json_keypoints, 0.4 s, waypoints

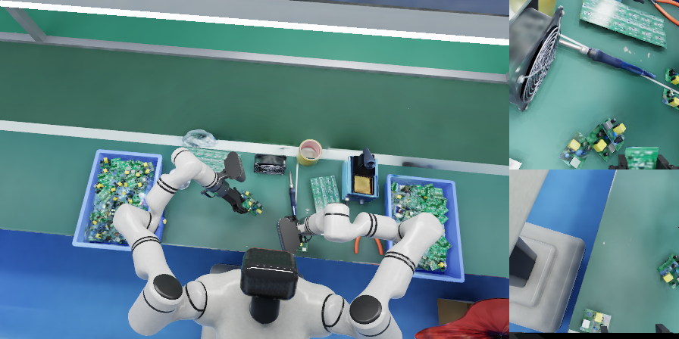R 215 -79 111, 1 24 -97, 95 31 8, 59. L 291 86 97, -16 -48 -86, -89 -30 33, 35. Camera 79 38 1166, 31 2 -95, 9 -100 1
{"right": {"points": [214.6, -107.8, 227.1, 178.2, -91.3, 107.3, 252.6, -66.7, 113.9]}, "left": {"points": [309.6, 143.6, 200.5, 265.9, 77.2, 106.5, 315.2, 93.8, 88.1]}}

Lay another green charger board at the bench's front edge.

{"right": {"points": [244.7, -173.1, 213.1, 213.1, -101.7, 113.9, 277.5, -70.8, 146.7]}, "left": {"points": [287.3, 172.6, 198.3, 260.3, 66.6, 148.0, 277.7, 68.6, 138.3]}}
